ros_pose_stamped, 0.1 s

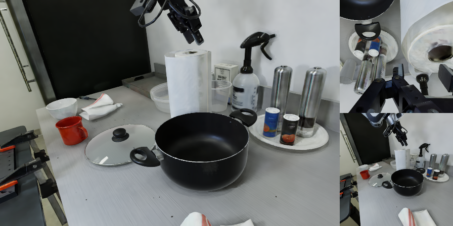R 686 -215 320, 45 -12 -88, 26 96 0, 54. Camera 257 -673 390, 51 74 -43, 79 -60 -10
pose: {position: {x: 0.6860, y: -0.2155, z: 0.3198}, orientation: {x: 0.128, y: 0.962, z: -0.033, w: 0.240}}
gripper: {position: 0.0539}

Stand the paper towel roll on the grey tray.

pose: {position: {x: 0.6879, y: -0.2088, z: 0.2932}, orientation: {x: 0.136, y: 0.961, z: -0.035, w: 0.239}}
gripper: {position: 0.0535}
